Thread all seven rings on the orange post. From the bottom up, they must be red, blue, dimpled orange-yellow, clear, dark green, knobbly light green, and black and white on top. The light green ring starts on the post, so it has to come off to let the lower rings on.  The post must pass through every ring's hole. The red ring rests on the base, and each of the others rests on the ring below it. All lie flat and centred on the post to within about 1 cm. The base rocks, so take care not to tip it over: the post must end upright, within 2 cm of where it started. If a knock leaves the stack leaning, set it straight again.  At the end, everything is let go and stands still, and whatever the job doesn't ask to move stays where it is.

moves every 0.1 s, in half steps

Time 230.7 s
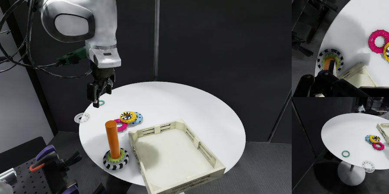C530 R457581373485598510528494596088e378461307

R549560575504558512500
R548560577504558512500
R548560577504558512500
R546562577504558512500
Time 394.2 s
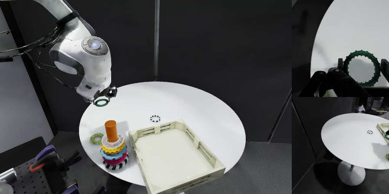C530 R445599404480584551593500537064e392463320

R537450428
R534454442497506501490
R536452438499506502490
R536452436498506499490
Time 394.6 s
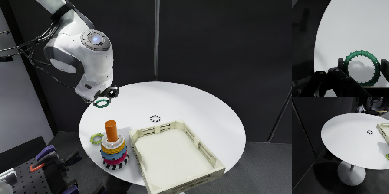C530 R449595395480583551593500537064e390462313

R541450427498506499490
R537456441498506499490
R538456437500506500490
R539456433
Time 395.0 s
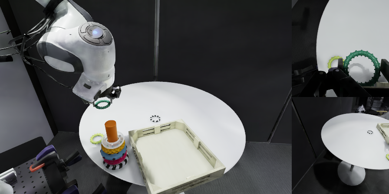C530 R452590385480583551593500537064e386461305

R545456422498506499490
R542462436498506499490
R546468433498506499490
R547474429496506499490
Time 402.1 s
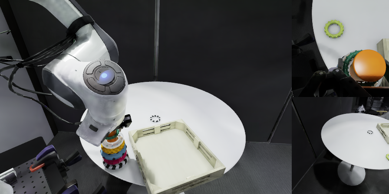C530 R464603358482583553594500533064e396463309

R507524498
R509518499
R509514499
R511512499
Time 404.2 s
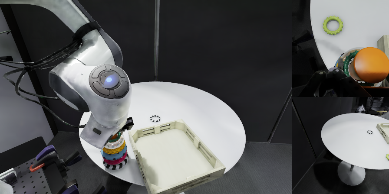C530 R466606357482584551594500534064e399464312

hold
hold
R496500499
R496502499
R496502499
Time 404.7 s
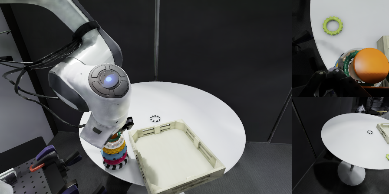C530 R466606357482584551594500534064e399464312

hold
hold
hold
hold
R500500500500500500524
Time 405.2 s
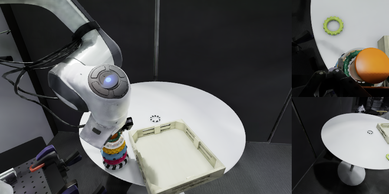C530 R465606357482584551594500534064e399464312

R500500500500500500524
R500500500500500500524
R500500500500500500515
R500500500500500500506
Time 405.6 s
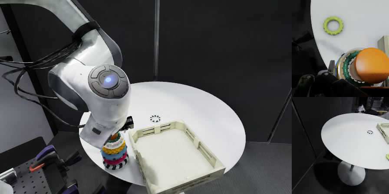C530 R465606357482584551594500534088e399464312

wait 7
R504484489
R508470477
R507436473
R503404472
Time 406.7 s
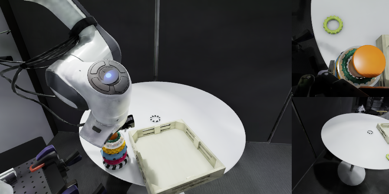C530 R466604356482584551594500534088e397463310

R496396486499502502500
R489400501497504501500
R472442527494504500500
R454484548490504499500
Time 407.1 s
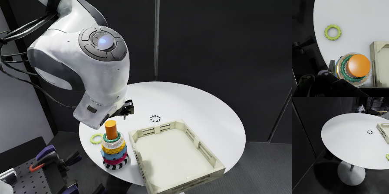C530 R466589358483584552595499533088e386462300

R446516562487504500500
R444534568486506497500
R446538573488506498500
R446538573489508496500
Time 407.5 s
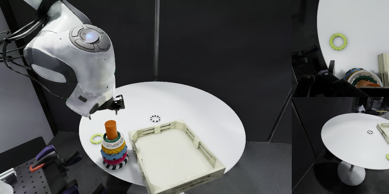C530 R457592368484586548595501531088e383462301

R454552563489508496500
R459568552489508496500
R465584541487508496500
R479572525488506498500
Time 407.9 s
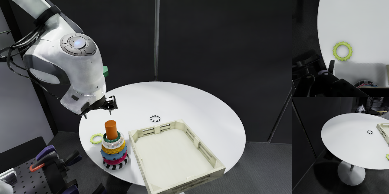C530 R449600376487588545596501527088e385461305

R485582520488504498500
R489588520489502496500
R489600521489502496500
R492584518489500496500
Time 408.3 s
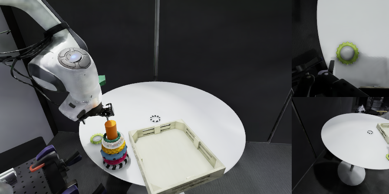C530 R445610378488589543597501524088e390462314

R495590521489500496500
R496594526489500496500
R492602529489500494500
R496586524489498496500
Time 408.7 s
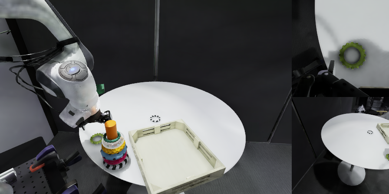C530 R442620381490591541598501521088e395465325

R499586523489496496500
R501580523491496497500
R502574524493498496500
R502562520495498496500
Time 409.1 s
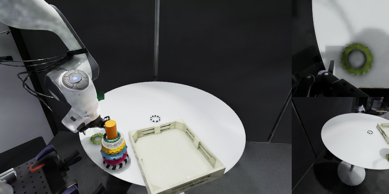C530 R440628383490592538598502521088e400469335

R504556520495496496500
R504550518495496496500
R504546518497496497500
R503542516
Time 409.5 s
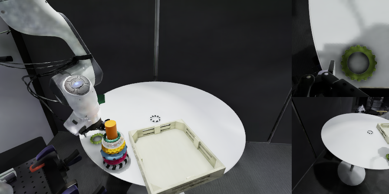C530 R440634384491592538598501521088e403472341

R501540515
R501538515
R499532510
R495528503
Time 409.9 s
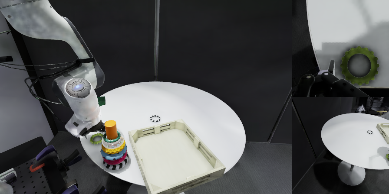C530 R440636385491592538598501521088e404474343

R496522501
R497518503
R499516504
R498514506
R498516506
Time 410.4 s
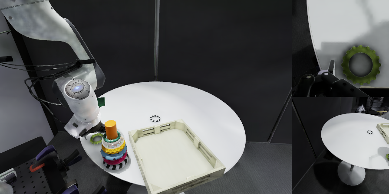C530 R439637385491592538598501521088e404475344

R498516506
R501514504
R503512503
R504508501
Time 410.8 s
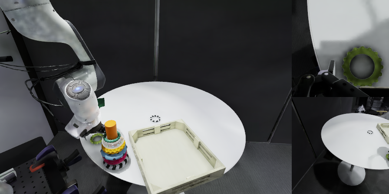C530 R439639385491593537597501523088e405476345

R504504501
hold
hold
R500496500
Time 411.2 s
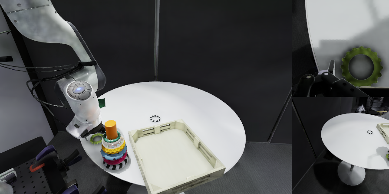C530 R440639385491593536597501523088e405476346

R498496499
R498496499
R498496499
R498496499
R498496499
R498496499
R498496499
R498496499
R498496499
R498496499
R498496499
R498496499
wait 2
R499500497500500500460
R499500497500500500460
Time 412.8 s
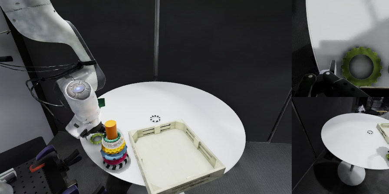C530 R439639385491593537597500523080e405476346

R500500500500500500460
R500500500500500500468
R500500500500500500477
R500502500500500500478
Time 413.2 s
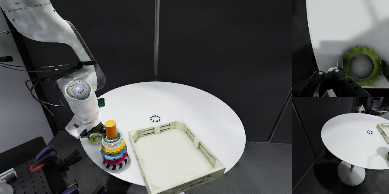C530 R439639385491593537597500523065e405476346

R500502500500500500478
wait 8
R502476501
R502450501
R511410491
R520376484
R527352469
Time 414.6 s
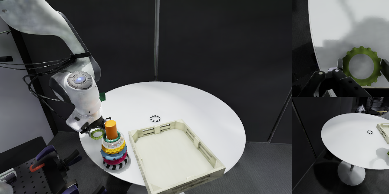C530 R442630385491593535597500525065e401471337

R532340456504506501490
R530338442504508501490
R523340438505506504490
R518344434504506506490
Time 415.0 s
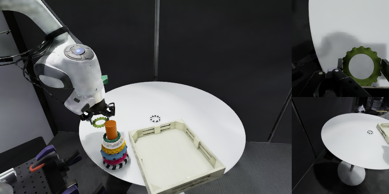C530 R448611381493593535597498524065e391463318

R518348434504506506490
R531360426503506505490
R542372419501506504490
R553412412499506504490
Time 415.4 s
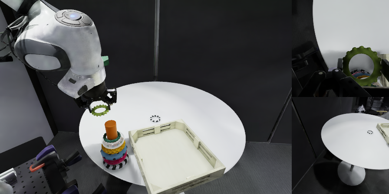C530 R453590373493592538597498524065e377462298

R561446413496506505490
R561476419494506506490
R546494439494502506490
R541508448494500506490
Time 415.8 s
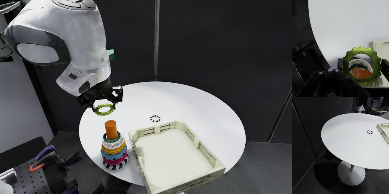C530 R461582363494592539598498521065e372463294

R537516453494498506490
R539522454494498506490
R532518460494498506490
R525522468494500504490
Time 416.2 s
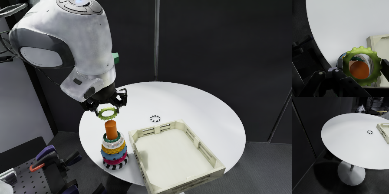C530 R465584359493592539598498521065e375462296

R517524474494500504490
R513526479494500504490
R515528482495500503490
R516528482
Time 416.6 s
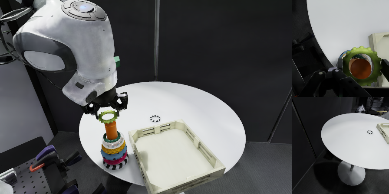C530 R465587358492592538598499522065e377462297

R513524485
R506522487
R506516489
R506512489
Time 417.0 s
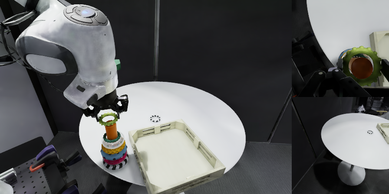C530 R465588358492593537597500522065e378462298

R508510490
R508510490
R508510490
R508510490
R507508492
R506506494
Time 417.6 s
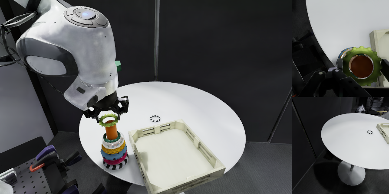C530 R465589357492593537598500522065e379462298

R504504495
hold
hold
R501496503
R501496503
R501496503
R501496503
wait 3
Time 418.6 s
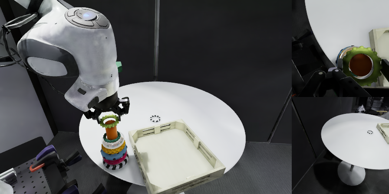C530 R466590356492593537598500521065e380462299

R501502503
R503504503
R503510503
R503518503
R503522503
R503526503
R505526504
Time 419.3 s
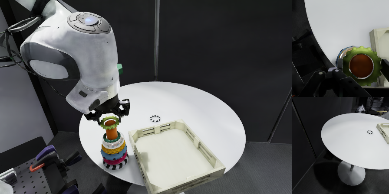C530 R466592357492593537598500521065e381462300

R506522502
R504522501
R504522501
R504522501
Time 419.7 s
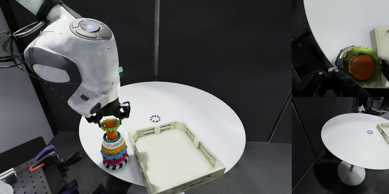C530 R466594357492593537598500521065e384461302

R504524501
R503526499
R503524499
R503524499
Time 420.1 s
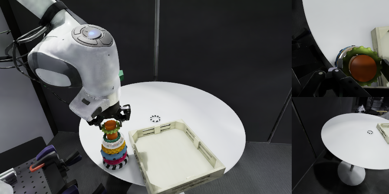C530 R466597357492593537598500521065e386462303

R501524498
R501526498
R501526498
R499528497
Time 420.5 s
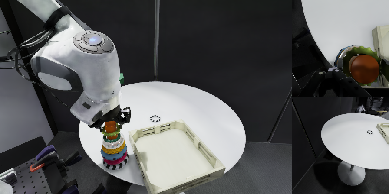C530 R466600357492593537598500521065e388462305

R499528496
R497526495
R499522496
R499516497
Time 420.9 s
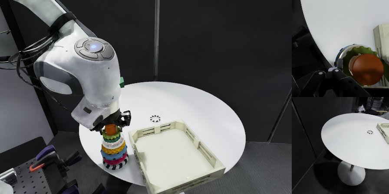C530 R466602357491593537598500521065e390462307

R499510497
R499508497
R501506498
R498504499
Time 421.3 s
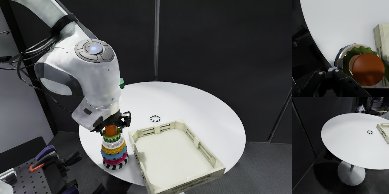C530 R466603356492593537598500521065e391462307

R498504499
hold
hold
hold
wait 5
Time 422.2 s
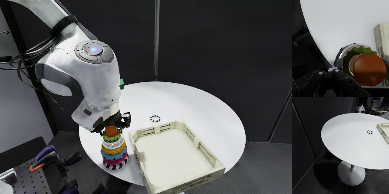C530 R466604356492593536598500521065e391462308

R498498499500500500523
R498498499500500500523
R500498500500500500523
R500498500500500500515
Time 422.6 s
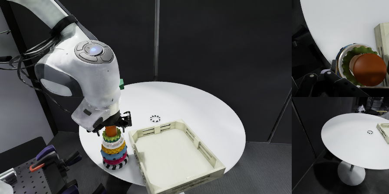C530 R466604356492593536598500521085e391462307

R500498500500500500506
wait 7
R503486486
R505476472
R512470445
